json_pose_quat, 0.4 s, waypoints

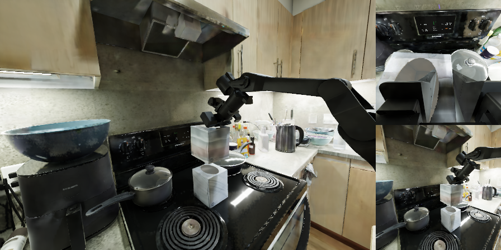R 523 -131 307, 72 -17 -67, -22 -97 0, 25. Camera 194 352 411, 70 -70 -14, -71 -70 -7
{"arm": {"position": [0.523, -0.131, 0.307], "rotation": [0.046, 0.908, -0.102, 0.404], "gripper": 0.025}}

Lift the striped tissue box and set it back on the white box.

{"arm": {"position": [0.521, -0.130, 0.312], "rotation": [0.050, 0.908, -0.104, 0.403], "gripper": 0.023}}
